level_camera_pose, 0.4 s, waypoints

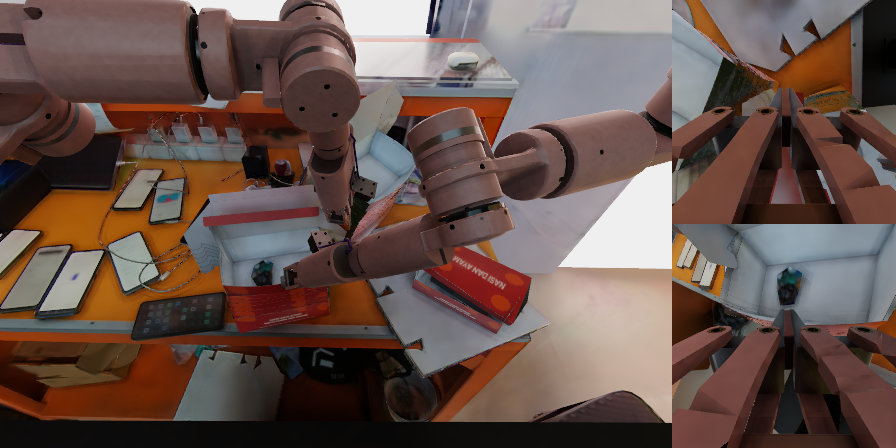R -77 432 289, -57 74 35, 81 43 40, 0. L 13 397 387, 10 96 25, -22 27 -94, 0. Base. Head 0 46. Camera 595, 0 72 69, 100 0 0
R481608322443574535581543540000 L503599347510596525478527406000 B500500500 E500500

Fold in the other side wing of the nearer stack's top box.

L502600344510596525463527411000 E500499
